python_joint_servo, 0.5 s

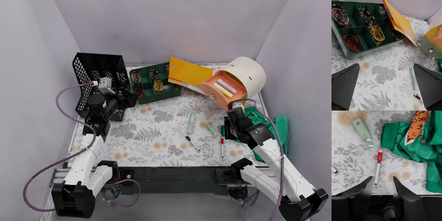R joints 25 45 46 -60 17 18, 173 -268 150, 58 -7 -81, 2 -100 10, 32. L joints -4 51 39 0 20 -27, 320 211 258, 90 -39 -18, -26 -83 49, 90. Camera -185 24 955, 52 2 -86, 0 -100 -2
right.servo_j([0.439, 0.782, 0.806, -1.055, 0.298, 0.309])
right.gripper.move(0.032)
left.servo_j([-0.072, 0.899, 0.687, 0.009, 0.345, -0.464])
left.gripper.move(0.090)

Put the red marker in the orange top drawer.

right.servo_j([0.485, 0.735, 0.400, -0.784, 0.279, 0.560])
right.gripper.move(0.031)
